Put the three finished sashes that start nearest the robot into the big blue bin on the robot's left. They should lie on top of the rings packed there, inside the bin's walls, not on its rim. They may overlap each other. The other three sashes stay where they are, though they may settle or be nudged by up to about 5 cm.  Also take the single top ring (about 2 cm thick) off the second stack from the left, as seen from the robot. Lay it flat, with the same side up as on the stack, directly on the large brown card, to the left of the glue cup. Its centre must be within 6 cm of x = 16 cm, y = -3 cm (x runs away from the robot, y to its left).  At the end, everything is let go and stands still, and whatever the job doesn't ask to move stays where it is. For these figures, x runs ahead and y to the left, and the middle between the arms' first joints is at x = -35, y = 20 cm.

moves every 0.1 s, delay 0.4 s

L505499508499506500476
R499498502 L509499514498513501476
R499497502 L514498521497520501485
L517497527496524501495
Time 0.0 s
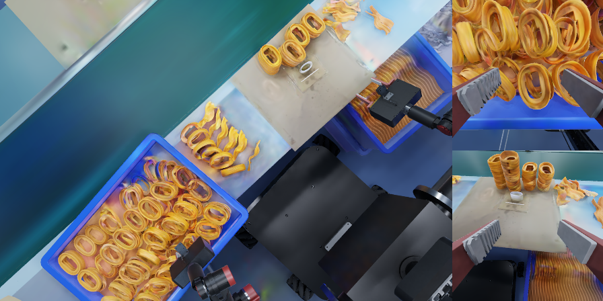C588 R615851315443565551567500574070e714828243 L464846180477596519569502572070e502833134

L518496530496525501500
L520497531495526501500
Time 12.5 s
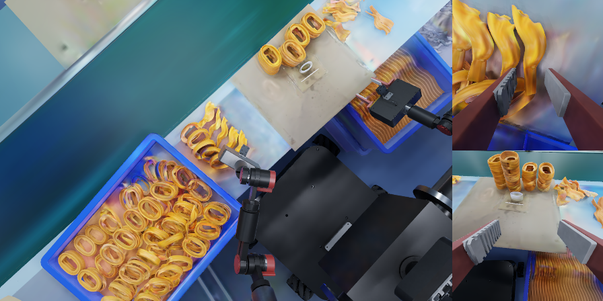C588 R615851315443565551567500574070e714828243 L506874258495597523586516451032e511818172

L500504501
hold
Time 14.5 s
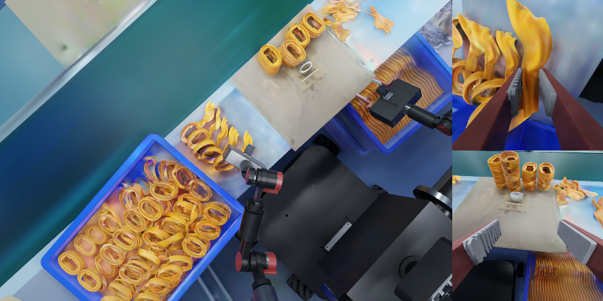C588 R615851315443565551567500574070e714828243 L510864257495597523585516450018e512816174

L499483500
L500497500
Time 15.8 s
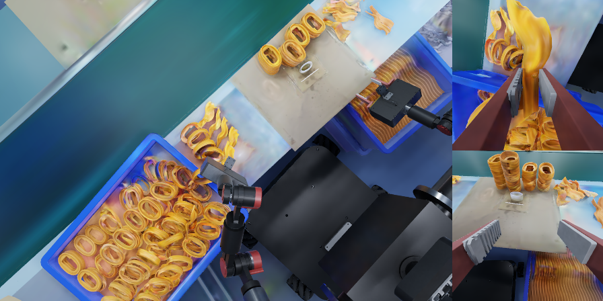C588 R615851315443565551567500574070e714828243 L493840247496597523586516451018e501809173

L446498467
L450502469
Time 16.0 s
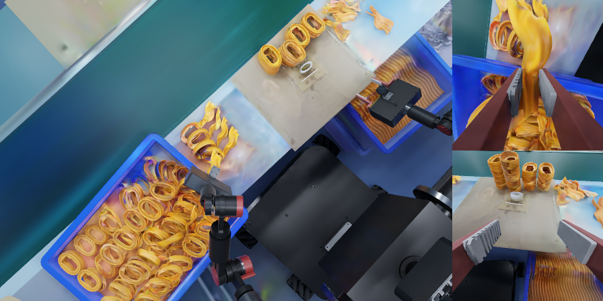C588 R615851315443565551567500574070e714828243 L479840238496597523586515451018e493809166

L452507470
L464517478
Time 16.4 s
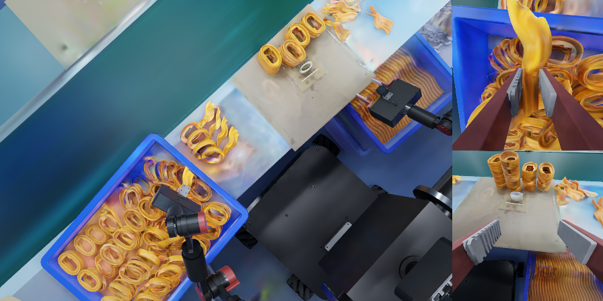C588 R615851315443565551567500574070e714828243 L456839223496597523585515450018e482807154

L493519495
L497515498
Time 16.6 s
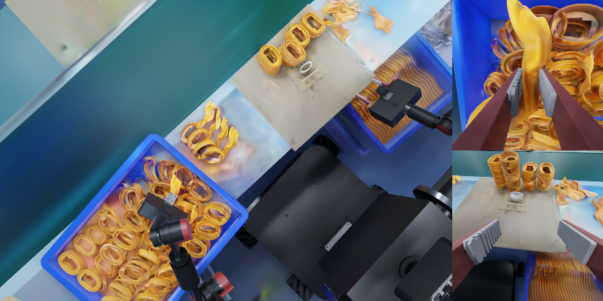C588 R615851315443565551567500574070e714828243 L446841218495597523586516451018e479806149

L499512499
L500506499
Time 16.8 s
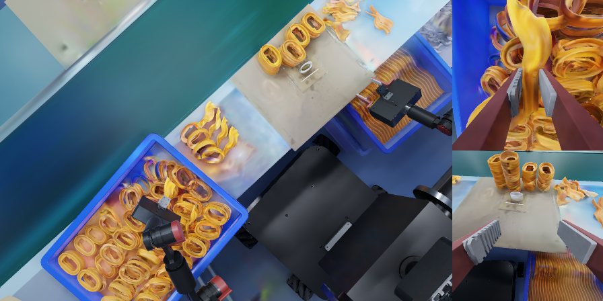C588 R615851315443565551567500574070e714828243 L442847215495597523586516451018e479807146

hold
hold
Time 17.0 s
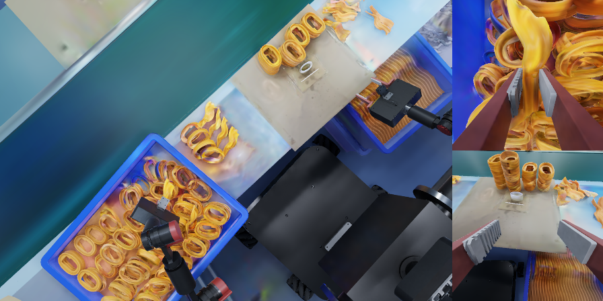C588 R615851315443565551567500574070e714828243 L441850215496597523586515451018e479809145

hold
L499500500500500500515
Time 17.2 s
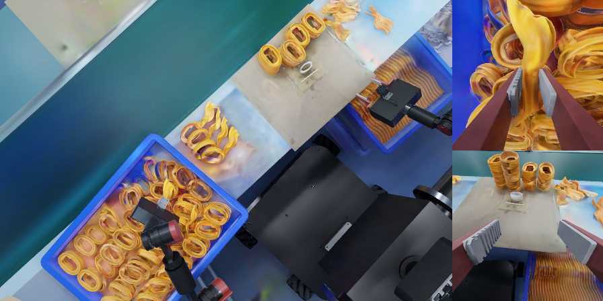C588 R615851315443565551567500574070e714828243 L441852214496597523586515451018e479809144

L500500500500500500515
L500500500500500500510
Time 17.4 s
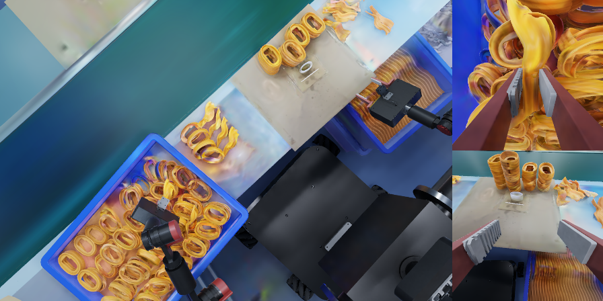C588 R615851315443565551567500574070e714828243 L441853214496597523586515451018e479810144

hold
hold
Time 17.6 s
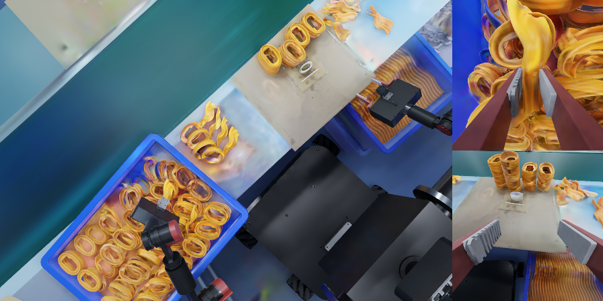C588 R615851315443565551567500574070e714828243 L441853214496597523586515451020e479810144

hold
L501485498
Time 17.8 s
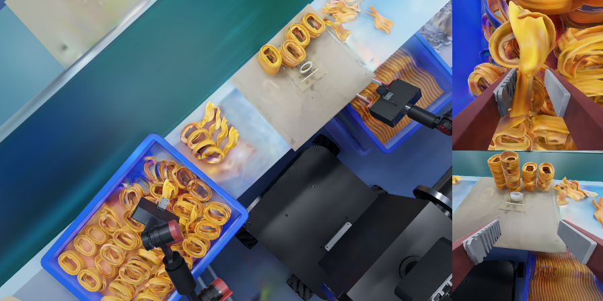C588 R615851315443565551567500574070e714828243 L441853214496597523586515451032e479810144

L502470497
L509465504500501501500
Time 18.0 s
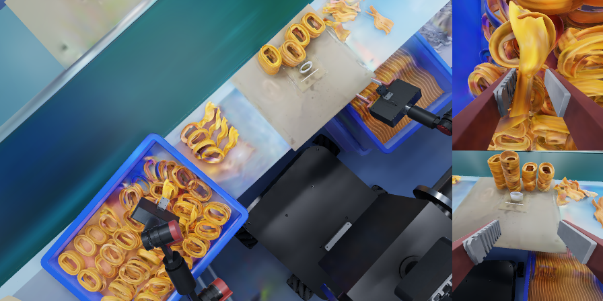C588 R615851315443565551567500574070e714828243 L441853214496597523586515451032e479810144

L518465510
L533481524500502500500
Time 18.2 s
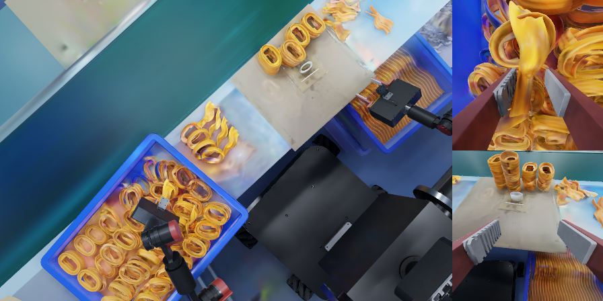C588 R615851315443565551567500574070e714828243 L441852214496597523586515451032e479809144

L545498536500503500500
L550503541
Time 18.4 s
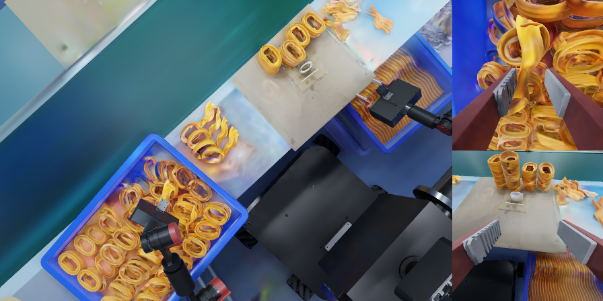C588 R615851315443565551567500574070e714828243 L442845214496597523585515450032e478807145

L549504540500502501500
L549504540
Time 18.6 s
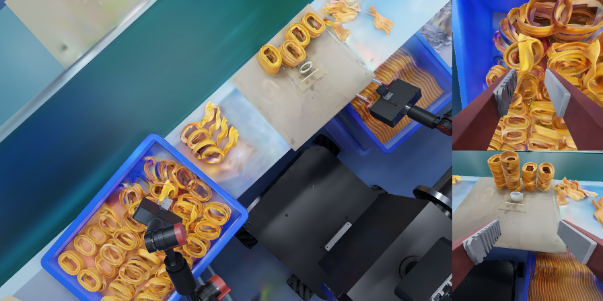C588 R615851315443565551567500574070e714828243 L447838217495597523585516450032e479805149

L550504540500502500500
L549512540500503500500
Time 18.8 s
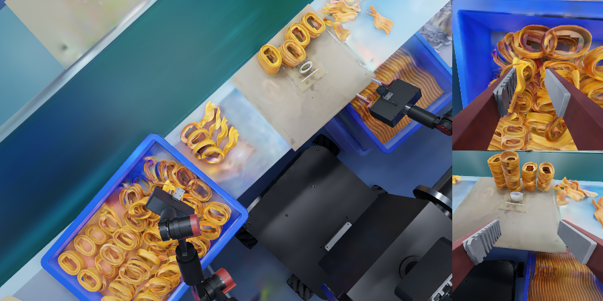C588 R615851315443565551567500574070e714828243 L457838225496597523584516448032e482806155

L547520538
L541532532500502500500
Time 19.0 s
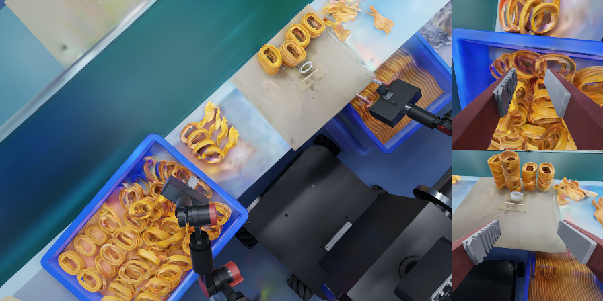C588 R615851315443565551567500574070e714828243 L467839234495597523583517447032e487806162

L536541527500503500500
L526537520
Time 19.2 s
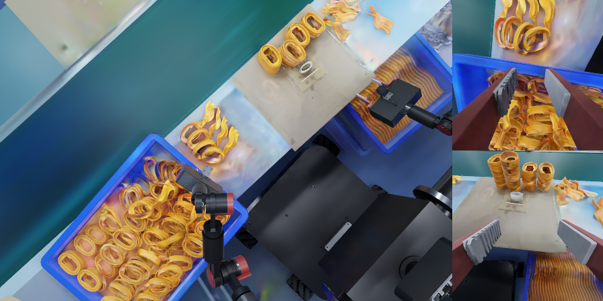C588 R615851315443565551567500574070e714828243 L478840242495597523583517446032e493807168

L519531514
L510517506
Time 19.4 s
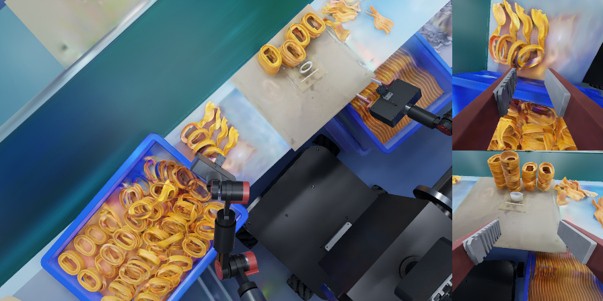C588 R615851315443565551567500574070e714828243 L485844249495597523582517446032e497807172

L502503501
hold
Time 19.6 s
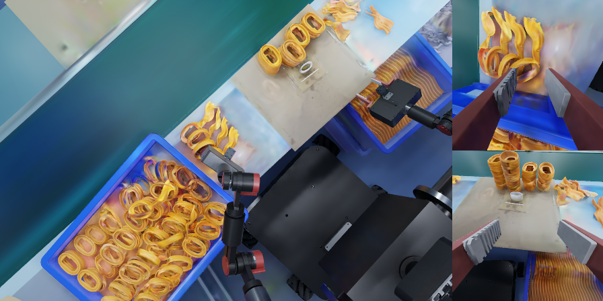C588 R615851315443565551567500574070e714828243 L494855256495597523581517443032e503810174

hold
hold
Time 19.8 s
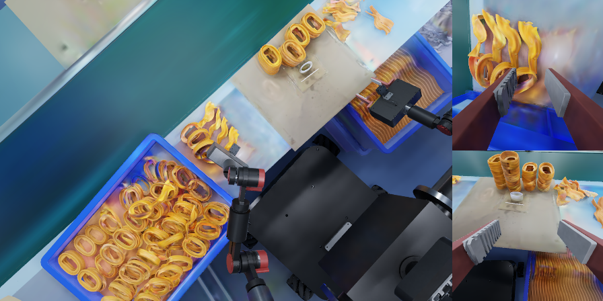C588 R615851315443565551567500574070e714828243 L497860258495597523581517443032e506811175

L499512503500501501500
L499524506500502501500
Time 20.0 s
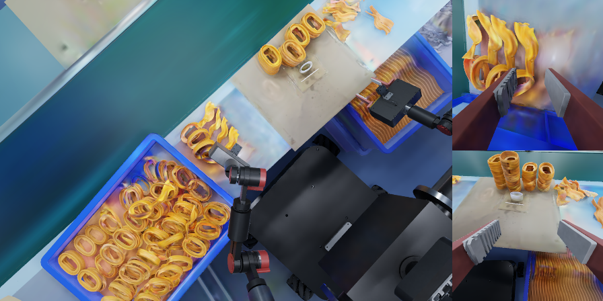C588 R615851315443565551567500574070e714828243 L498861258496597523580517443032e506811175

L499527507
L499527507500502501500
L499522505
L499516503
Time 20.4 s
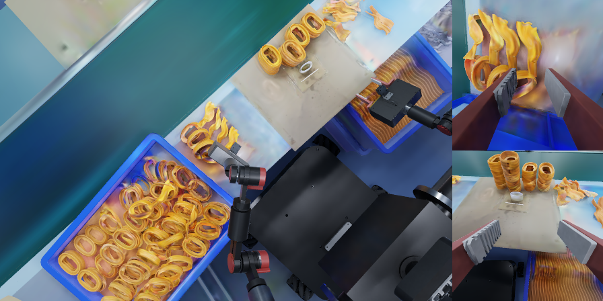C588 R615851315443565551567500574070e714828243 L497862259495597523580518443032e506811175

L500512503
L500509503
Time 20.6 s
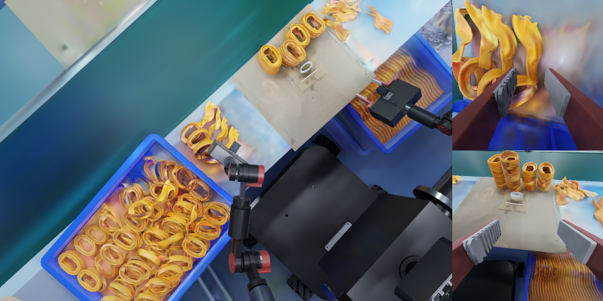C588 R615851315443565551567500574070e714828243 L497870261495597523580518442032e507812175

L500508502
L500508502
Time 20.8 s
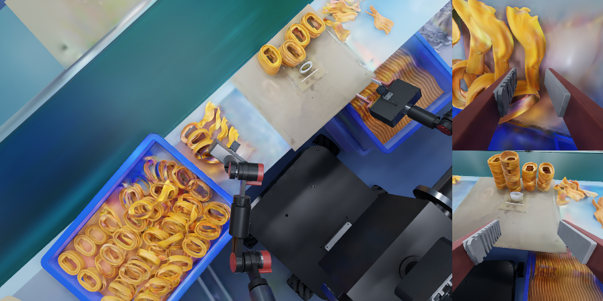C588 R615851315443565551567500574070e714828243 L497874262494597523579518441032e508813175

L500505501
hold
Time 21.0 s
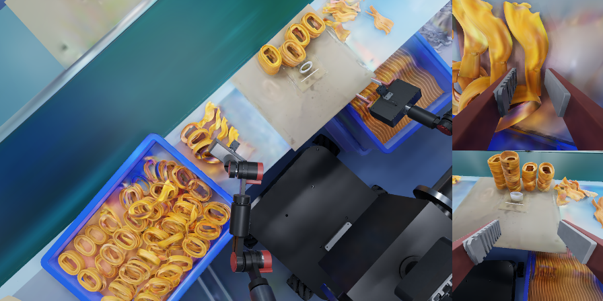C588 R615851315443565551567500574070e714828243 L497877262494597523579519441032e509813175

hold
hold
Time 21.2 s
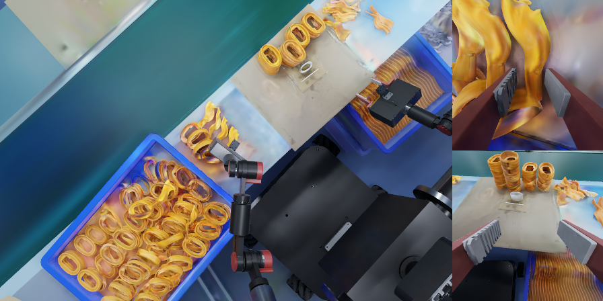C588 R615851315443565551567500574070e714828243 L497878263494597523579519441032e509813175

L500500500500500500468
L500500500500500500468
